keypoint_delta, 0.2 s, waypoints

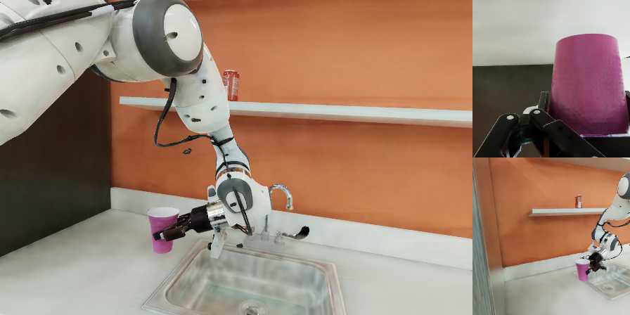R -209 342 693, -92 38 10, -12 -3 -99, 74. Camera 450, 1 15 99, 100 -6 0

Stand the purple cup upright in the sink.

R566504492496495499503501489
